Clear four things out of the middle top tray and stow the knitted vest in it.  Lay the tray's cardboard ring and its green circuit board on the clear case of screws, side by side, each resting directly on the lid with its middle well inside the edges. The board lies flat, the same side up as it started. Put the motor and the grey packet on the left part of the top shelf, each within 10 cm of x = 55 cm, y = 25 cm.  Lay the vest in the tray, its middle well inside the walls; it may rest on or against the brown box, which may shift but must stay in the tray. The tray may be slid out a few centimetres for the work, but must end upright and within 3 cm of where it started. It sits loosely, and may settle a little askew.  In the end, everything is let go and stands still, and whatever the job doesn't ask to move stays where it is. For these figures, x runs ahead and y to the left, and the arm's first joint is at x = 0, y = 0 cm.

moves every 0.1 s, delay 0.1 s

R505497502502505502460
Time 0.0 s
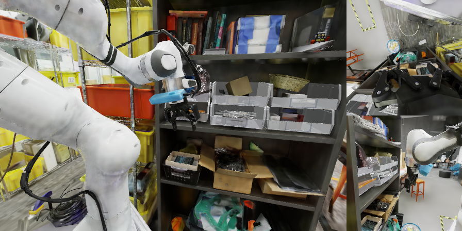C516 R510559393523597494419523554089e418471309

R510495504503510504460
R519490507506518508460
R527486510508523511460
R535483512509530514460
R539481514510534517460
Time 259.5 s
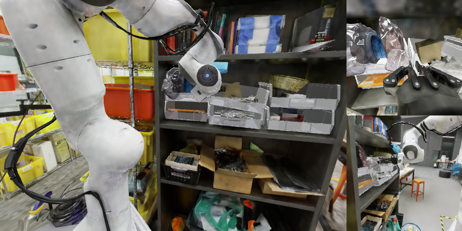C516 R551520455529523593595505469020e450458332

R492495478
R490495473
R489493464497498500500
R490490456495498500500
R491492464496498500500
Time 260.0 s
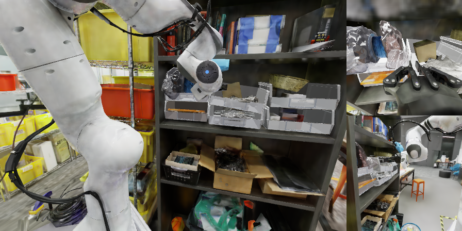C516 R551517446530525592595504468020e445459327

R491491463496498500500
R490493465495498500500
R491495465494498500500
R492496469495498500500
R492498473496498500500
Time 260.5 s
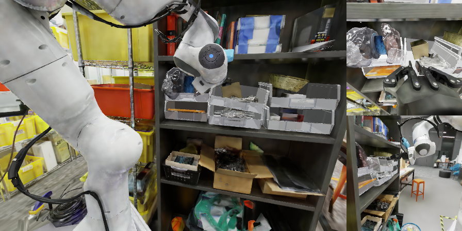C516 R550511434531530590594501467020e438461318

R492501478497497501500
R493503482497497501500
R493504485497497501500
R493504487498497501500
R492504489498497501500
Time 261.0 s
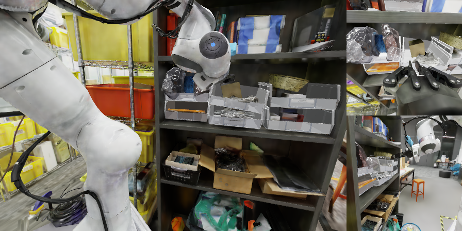C516 R550509428532533589594499467020e434463314

R492504489498496502500
R492504490498496502500
R492505493499496502500
R492506496500496502500
R491507498500496502500
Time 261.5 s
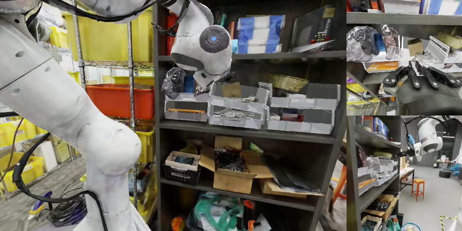C516 R550508425533534588594498466020e432464313

R492508499500495502500
R492508499499495502500
R492507499499496501500
R494506498500497501500
R496503499
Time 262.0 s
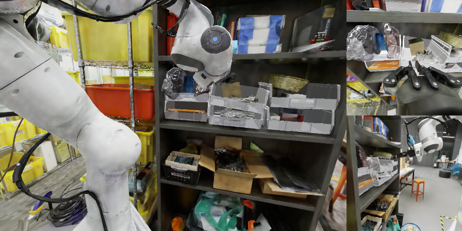C516 R549510425530535589595499468020e432464312

R497501499
hold
hold
hold
hold
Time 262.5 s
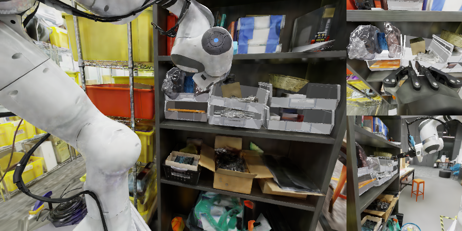C516 R548510424529535589595500469020e431464312

hold
hold
hold
hold
hold
